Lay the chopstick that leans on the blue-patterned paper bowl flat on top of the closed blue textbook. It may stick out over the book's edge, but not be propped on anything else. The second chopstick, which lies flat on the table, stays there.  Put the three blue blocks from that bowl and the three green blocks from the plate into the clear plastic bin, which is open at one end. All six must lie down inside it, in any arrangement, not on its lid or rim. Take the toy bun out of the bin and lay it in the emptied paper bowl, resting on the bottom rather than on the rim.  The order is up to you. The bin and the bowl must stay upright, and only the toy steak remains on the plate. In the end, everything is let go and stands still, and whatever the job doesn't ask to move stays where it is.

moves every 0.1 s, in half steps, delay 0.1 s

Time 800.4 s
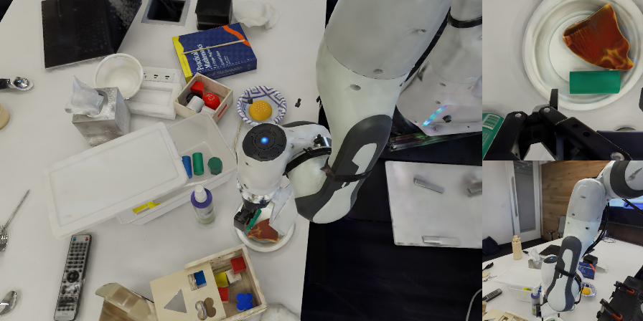C563 R508708316500600499445499417080e558545335

R502496504
R502496504
R499516502504500508500
R497538498509500517500
R500552497508500516500
R502564497507502510500
R501560498504504505500
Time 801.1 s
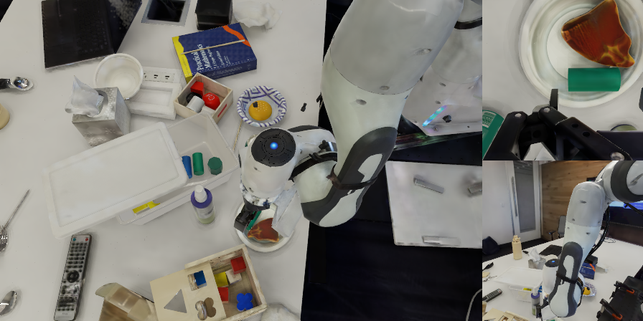C563 R508710316494600502446498416080e559548332

R492550501503504502500
R486538499
R486530495
R489522494
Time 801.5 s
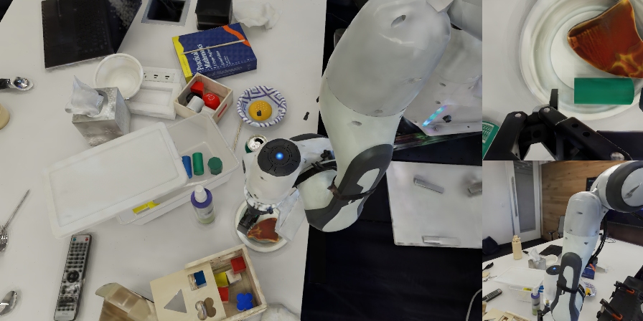C563 R509716316493600503446499416080e558552329

R492520494
R494516495
R495514496
R495514496499506502460
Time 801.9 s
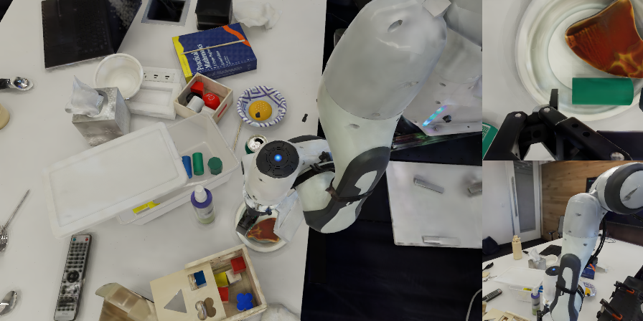C563 R508717316493600503446499416080e557553328

R495514496499506502460
R497514498500504500460
R498512496500502500460
R498508496500502500460
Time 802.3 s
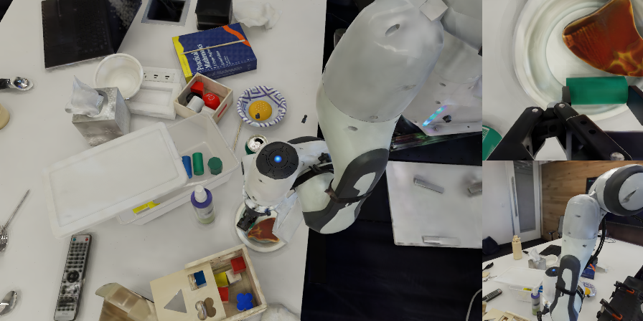C563 R508717316492600503445499417059e557554328

R500508497500500500460
R500508497500500500460
R500508497
R500508497
R500508497
R500508497
R500496497
R500484497
R500456497
R501428498
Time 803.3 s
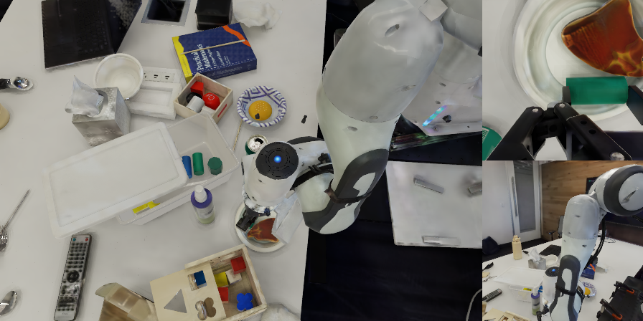C563 R507717316492600503444498417059e557554328

R489386517498490493490
R485352536495482486490
R476334567495466481490
R487364566496470482490
